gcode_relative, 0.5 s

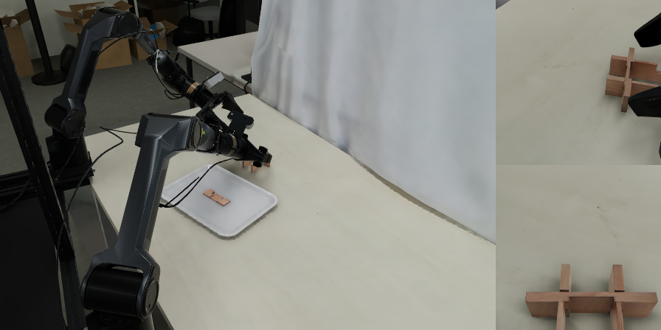R 457 141 42, 77 32 -56, 38 -92 0, 90. L 448 272 91, 52 -72 -46, -82 -57 -5, 88. Camera -21 -738 656, 39 74 -55, 89 -46 0

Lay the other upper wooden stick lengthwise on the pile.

T1 G91 G1 X2.1 Y-0.4 Z-16.9 A0.0 B0.0 C-0.2 S90.3
T2 G91 G1 X0.0 Y0.0 Z0.0 A0.0 B0.0 C0.0 S88.9
